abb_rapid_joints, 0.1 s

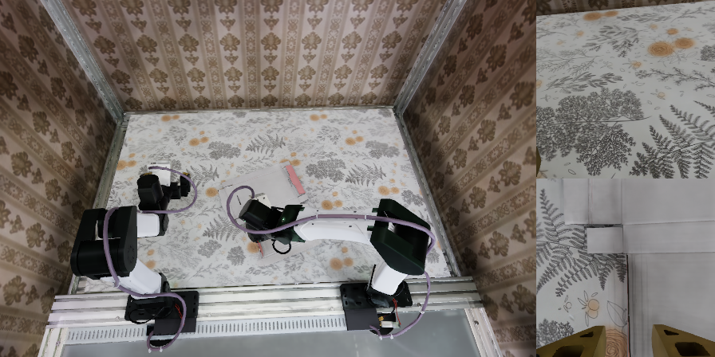R joints 64 98 59 -25 12 43, 203 31 69, 38 30 -88, 33 -93 -17, 23. L joints 3 91 23 45 2 5, 393 321 84, 91 2 -41, -1 -100 -6, 93. Camera -146 25 935, 52 -3 -86, -5 -100 1
T_ROB_R: MoveAbsJ [64.3,97.7,58.9,-24.7,12.4,43.2], vmax, fine, tool0;
T_ROB_R: g_MoveTo 23.1;
T_ROB_L: MoveAbsJ [3.0,91.3,22.6,45.0,1.7,4.8], vmax, fine, tool0;
T_ROB_L: g_MoveTo 92.8;

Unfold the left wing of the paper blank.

T_ROB_R: MoveAbsJ [63.6,97.8,59.2,-25.0,12.3,42.5], vmax, fine, tool0;
T_ROB_R: g_MoveTo 24.0;
T_ROB_L: g_MoveTo 93.0;
